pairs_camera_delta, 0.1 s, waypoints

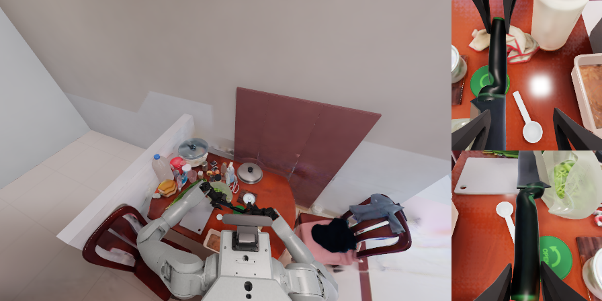R 141 453 1249, -74 17 65, 40 -66 63, 28. L -14 400 1235, 62 73 29, -46 64 -61, 62. Camera 1383, -1 -69 -72

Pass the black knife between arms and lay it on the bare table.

R: position x=+49 y=+11 z=-7 rotation rx=-0.3 ry=+4.8 rz=+4.7 grip=-28 | L: position x=-1 y=-1 z=+0 rotation rx=-0.1 ry=-0.2 rz=+0.1 grip=+1
